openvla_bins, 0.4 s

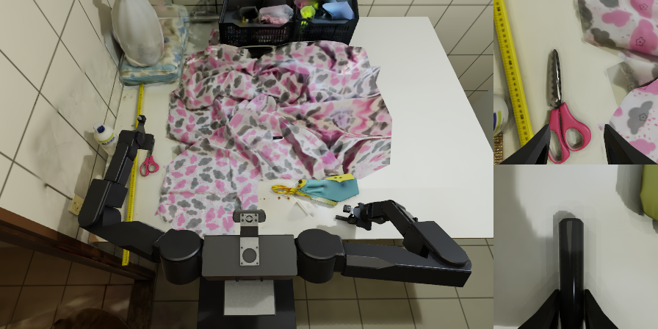R 455 243 1222, -34 35 87, 25 -86 45, 21. L -443 -96 1250, 4 4 100, 99 11 -5, 46. Camera 1210, 0 -46 -89

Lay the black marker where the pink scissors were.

127 128 128 129 128 129 118 128 128 128 128 128 128 118
